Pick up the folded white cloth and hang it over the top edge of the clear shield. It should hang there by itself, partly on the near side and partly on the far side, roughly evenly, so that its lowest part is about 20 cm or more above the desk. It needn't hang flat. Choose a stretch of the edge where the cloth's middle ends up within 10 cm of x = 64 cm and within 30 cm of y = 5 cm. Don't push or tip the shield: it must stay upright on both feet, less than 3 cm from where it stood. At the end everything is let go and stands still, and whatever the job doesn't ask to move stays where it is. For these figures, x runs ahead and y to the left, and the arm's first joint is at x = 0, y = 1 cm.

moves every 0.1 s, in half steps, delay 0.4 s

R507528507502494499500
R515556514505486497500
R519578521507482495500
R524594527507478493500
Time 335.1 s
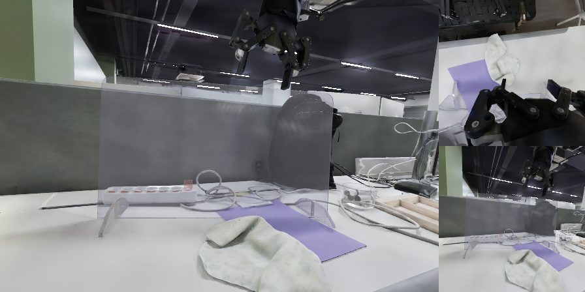C506 R520480352481597487405479478088e583384256

R526600531507476493500
R525596534507476493500
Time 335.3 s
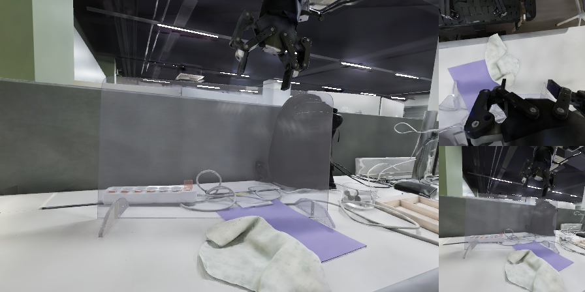C506 R520481352481597487405479477088e583384256

R526596535508476494500
R526596535508476494500
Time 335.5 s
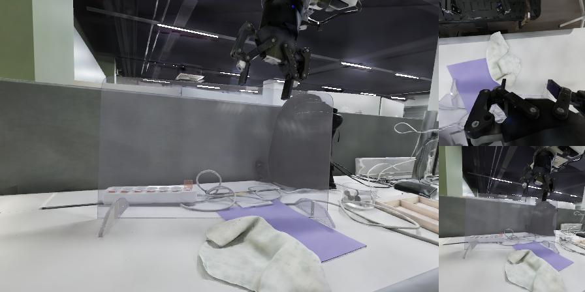C506 R521486353483598488406480473088e582384258

R525594534508476494500
R525594534507476493500
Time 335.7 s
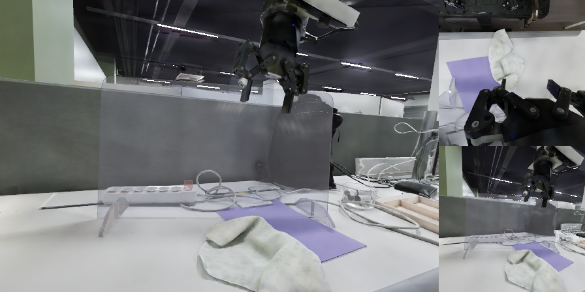C506 R523493355485598488407482468088e580383261

R525596534507474493500
R524594532507476493500
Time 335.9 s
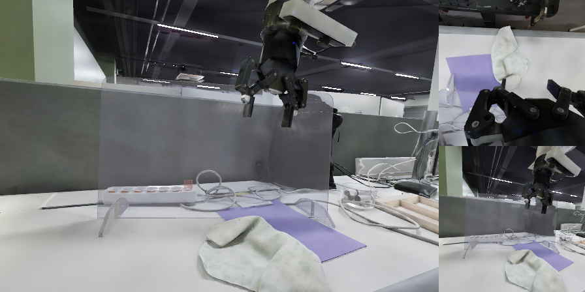C506 R525500357487599489409484462088e579383266

R525596534508476494500
R525598534508474494500
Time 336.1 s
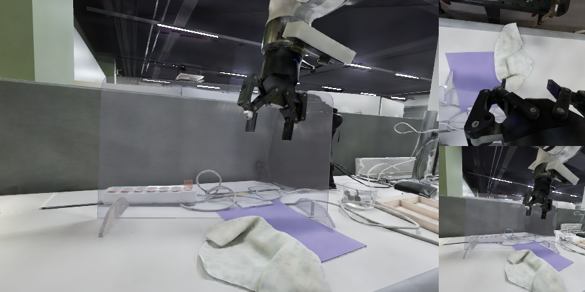C506 R526507358489599490411485457088e577382270

R525596534508474494500
R525596534509474492500
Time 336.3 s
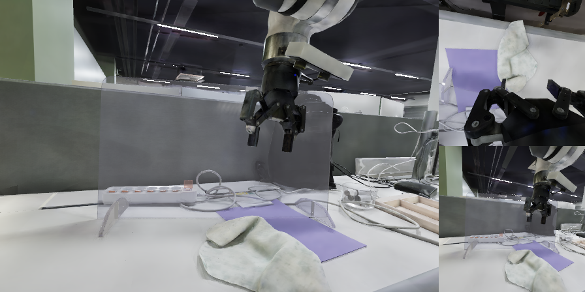C506 R528513360491599491413487452088e574383275

R524596535509476492500
R523592533507476493500
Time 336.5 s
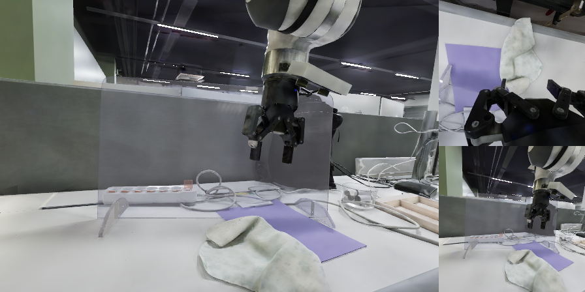C506 R530520362492599492416489448088e572383280

R518570526507482495500
R516560528505484497500
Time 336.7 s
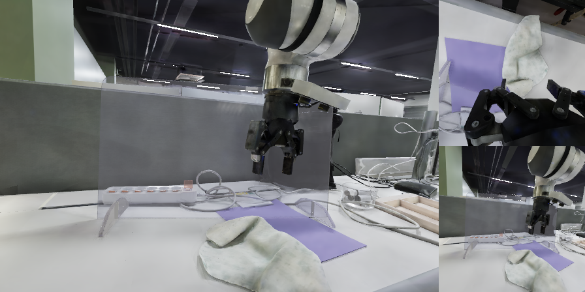C506 R531527363494600494419491442088e569384286

R515550529505486497500
R513544530505486497500
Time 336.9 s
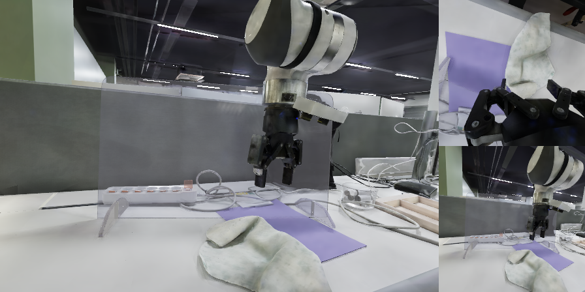C506 R533533365496600495422494438088e567385291

R511538531505488497500
R510534529505490497500
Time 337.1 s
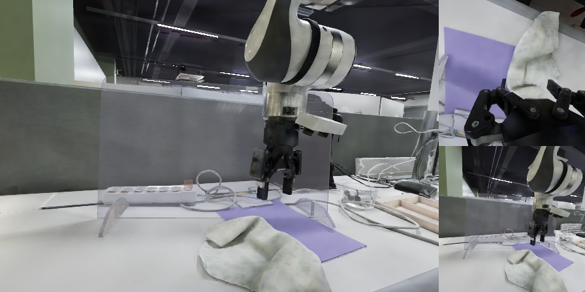C506 R534539366497600496424495435088e565387296

R509530528505490497500
R509526528503492498500
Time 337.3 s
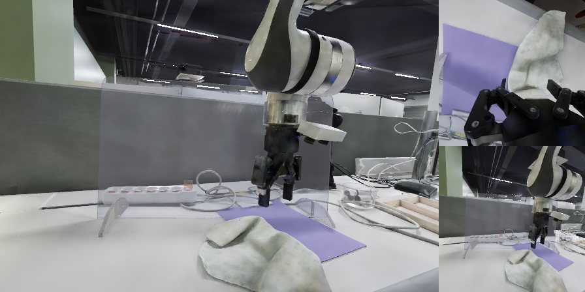C506 R535542366498600497426496433088e563388299

R510524525503492498500
R508524526503492498500
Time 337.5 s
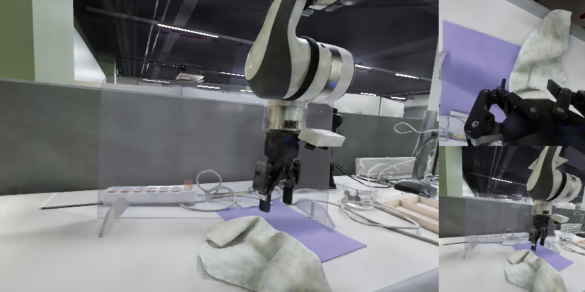C506 R535545367498600497428497431088e562390302

R510522525504492499500
R509516523504494499500
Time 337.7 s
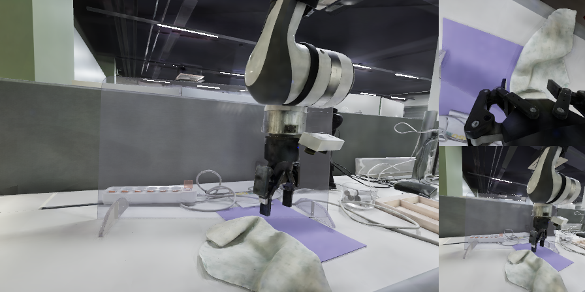C506 R536547367499600498429498430088e561390303

R507510522
R506506520
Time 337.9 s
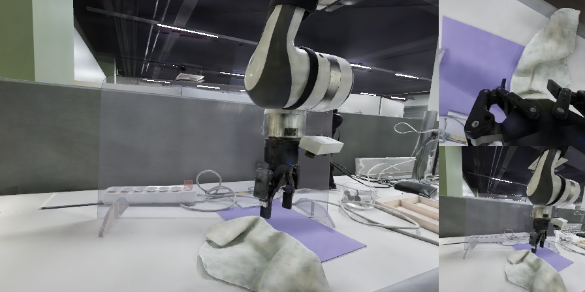C506 R536548368499600498430498429088e561391305

R505504521
R505502521
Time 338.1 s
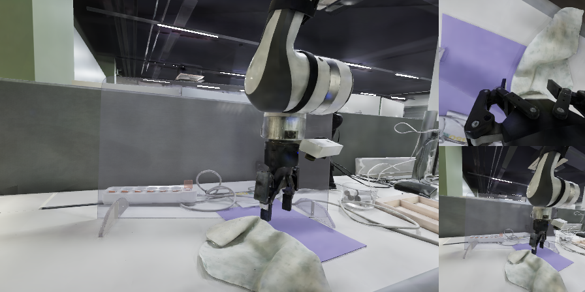C506 R536550368500600499430499428088e560392306

R504504517
R505504511
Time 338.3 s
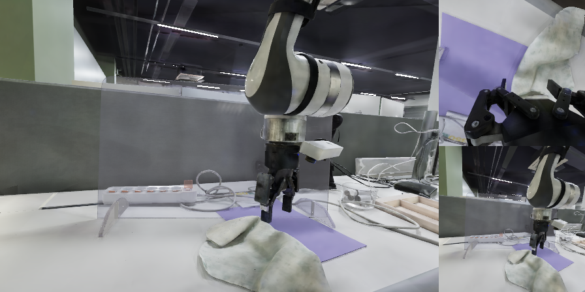C506 R536550368500600499431499428088e560392307

R503504505
hold
